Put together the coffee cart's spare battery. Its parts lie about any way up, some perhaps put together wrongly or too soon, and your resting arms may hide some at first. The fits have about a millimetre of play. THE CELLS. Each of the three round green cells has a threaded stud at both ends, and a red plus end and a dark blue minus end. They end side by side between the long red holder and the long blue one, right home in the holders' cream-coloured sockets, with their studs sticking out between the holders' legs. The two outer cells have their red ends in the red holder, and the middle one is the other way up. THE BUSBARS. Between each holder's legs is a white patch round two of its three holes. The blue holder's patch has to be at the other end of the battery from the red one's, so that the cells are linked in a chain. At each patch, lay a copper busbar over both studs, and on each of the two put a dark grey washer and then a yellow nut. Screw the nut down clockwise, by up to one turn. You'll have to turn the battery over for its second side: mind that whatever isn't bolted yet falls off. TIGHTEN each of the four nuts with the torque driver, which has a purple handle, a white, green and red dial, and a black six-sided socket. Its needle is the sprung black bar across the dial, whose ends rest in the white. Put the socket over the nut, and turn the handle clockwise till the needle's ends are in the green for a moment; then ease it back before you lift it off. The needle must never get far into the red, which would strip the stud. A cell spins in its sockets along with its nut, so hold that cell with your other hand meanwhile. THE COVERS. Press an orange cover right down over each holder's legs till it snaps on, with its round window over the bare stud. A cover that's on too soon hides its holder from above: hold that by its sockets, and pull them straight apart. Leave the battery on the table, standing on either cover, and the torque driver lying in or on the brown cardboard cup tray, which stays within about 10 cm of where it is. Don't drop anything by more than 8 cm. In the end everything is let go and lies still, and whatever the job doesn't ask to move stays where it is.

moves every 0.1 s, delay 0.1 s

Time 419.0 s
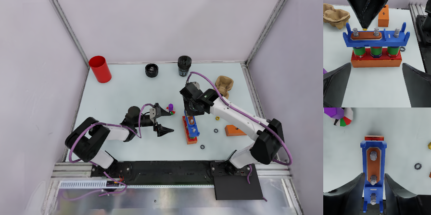C560 R536701361495588548599497516034 L512705349599506512512500401087

R497468470508449512500
R508473456511441516505
R512479450512437517505
R509485448513434518506
R506489447514432518500
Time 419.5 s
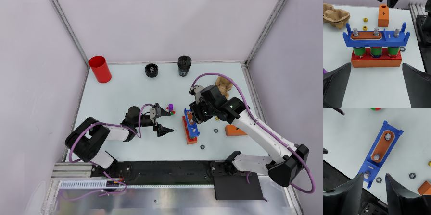C560 R540693349457580542577509563039 L512705349599506512512500401087

R506494450518431517500
R507497451522431517500
R509516457524434516500
R511533462525437515500
R512558476519450514505
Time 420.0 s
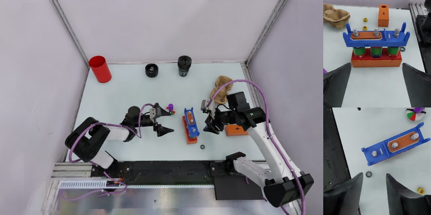C560 R548693337427567517523500597040 L512705349599506512512500401087

R512576489514461513505
R507583489508472513500
R500583488503481513500
R493557486502488512500
R490531491503493511500
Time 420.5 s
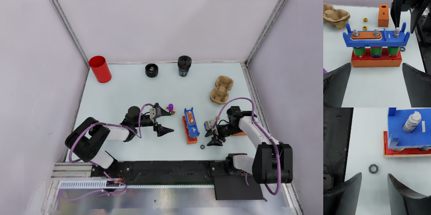C560 R554722330422562491491504600045 L512705349599506512512500401087

R490509500504497510500
R491500500502499509500
R492494502502500509500
R492492500501500508500
R492492499499500508500
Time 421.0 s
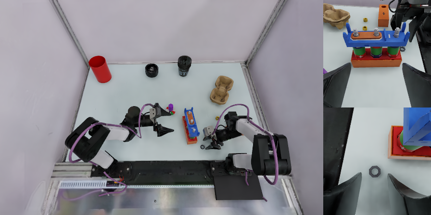C560 R554732328421560488485500599045 L512705349599506512512500401087

R492492497498500508500
R493492496498500507500
R495493496498501505500
R496495496498501503500
R498497497
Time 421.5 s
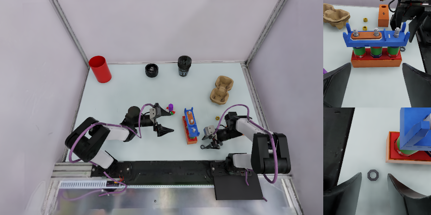C560 R552730328418555488485498599045 L512705349599506512512500401087

R499498498
R500499498
hold
hold
hold
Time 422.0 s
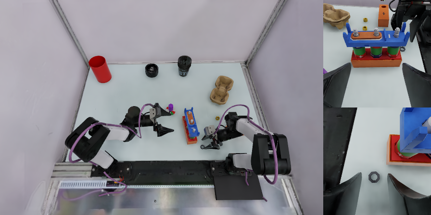C560 R552729328417554488485499599045 L512705349599506512512500401087

hold
hold
R501510503502497499500
R501517507504495499500
R501522509506493499500
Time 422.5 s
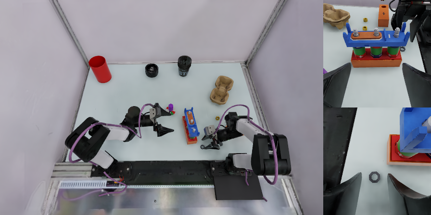C560 R552730327417554488485500599045 L512705349599506512512500401087

R501521512508493499500
R501518510508494499500
R501515506507495499500
R501515502504496499500
R501514500503497499500
